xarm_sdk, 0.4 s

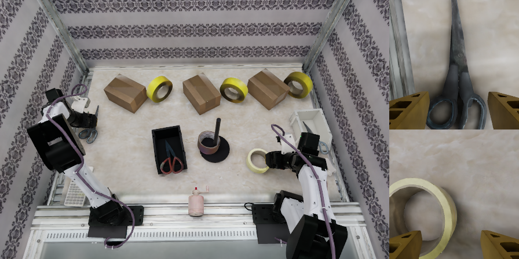R 203 -309 73, 49 21 -85, 17 -97 -15, 49. L 388 481 57, 39 -5 -92, -11 -99 1, 52. Camera -169 3 961, 49 1 -87, -1 -100 -1
right.set_servo_cartesian([203.3, -309.2, 72.7, -170.2, -30.9, 4.8])
right.set_gripper_position(452)
left.set_servo_cartesian([387.7, 481.1, 57.2, 179.5, -23.0, -5.8])
left.set_gripper_position(475)

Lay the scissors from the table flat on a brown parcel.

right.set_servo_cartesian([203.7, -309.3, 72.9, -170.2, -30.9, 4.8])
right.set_gripper_position(460)
left.set_servo_cartesian([393.3, 481.3, 25.3, 179.6, -23.1, -6.7])
left.set_gripper_position(476)
